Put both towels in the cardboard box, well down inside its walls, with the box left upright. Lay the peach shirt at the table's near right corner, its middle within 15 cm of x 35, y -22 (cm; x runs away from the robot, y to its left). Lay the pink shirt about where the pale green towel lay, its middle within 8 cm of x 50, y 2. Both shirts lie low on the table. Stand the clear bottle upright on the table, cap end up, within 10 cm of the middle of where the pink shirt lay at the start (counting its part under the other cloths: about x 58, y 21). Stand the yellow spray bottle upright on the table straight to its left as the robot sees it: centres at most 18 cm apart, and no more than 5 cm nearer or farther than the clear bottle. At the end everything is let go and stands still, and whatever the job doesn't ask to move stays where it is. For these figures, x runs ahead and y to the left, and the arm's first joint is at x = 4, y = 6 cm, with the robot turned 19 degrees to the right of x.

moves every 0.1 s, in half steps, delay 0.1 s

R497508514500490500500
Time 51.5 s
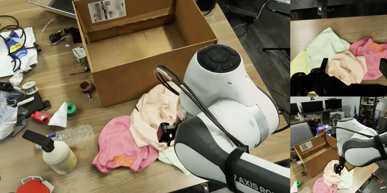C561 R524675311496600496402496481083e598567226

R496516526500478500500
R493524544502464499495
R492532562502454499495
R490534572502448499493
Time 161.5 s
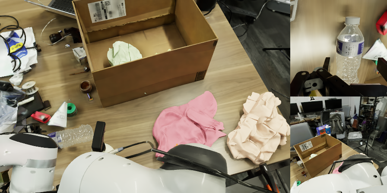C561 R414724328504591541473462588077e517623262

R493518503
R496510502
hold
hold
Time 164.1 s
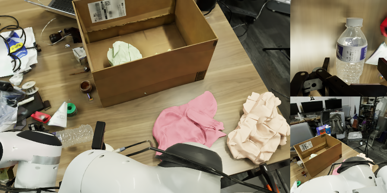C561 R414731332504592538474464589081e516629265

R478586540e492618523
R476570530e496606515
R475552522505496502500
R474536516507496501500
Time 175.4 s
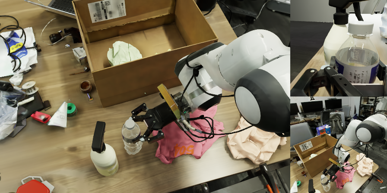C561 R483715332412511453453503588060e565601310

hold
hold
R501502497503500497523
R501502497503500497523
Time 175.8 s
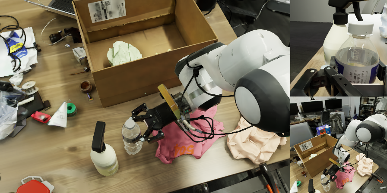C561 R483715332412511454454503589060e565601310

R501502497501500497523
R498498496500498500516
R496492495498498501508
R497492497
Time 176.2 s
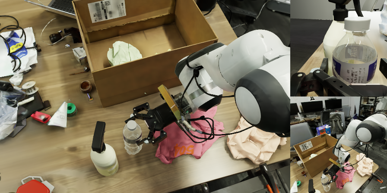C561 R484716332412514454454503589083e565601310

R497492499
R498492501
R500494500
R500496500
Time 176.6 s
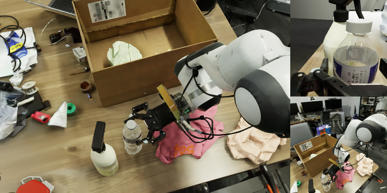C561 R483716332412514454454502589083e565601310

hold
hold
R524494511
R547490523
R567484534
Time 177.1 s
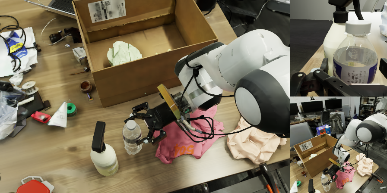C561 R484715332412513454454503589083e565601310

R582476539
R583444541
R582418539
R565384529
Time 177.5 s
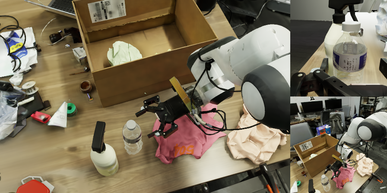C561 R494711339412513455455503589083e569598310

R549360518
R535364505
R527376497
R522422491
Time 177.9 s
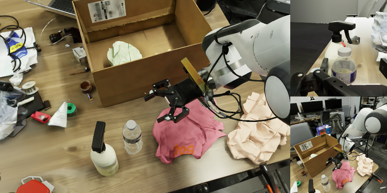C561 R501693344412512455455503589083e575589304

R519462488
R514492487
R513508490
R512512493
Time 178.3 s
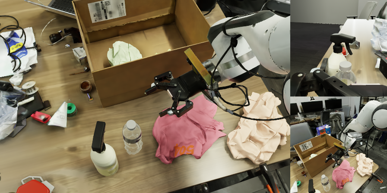C561 R502684343412512455455503589083e577583298

R510508498
R505504502
R502502504
R497502503
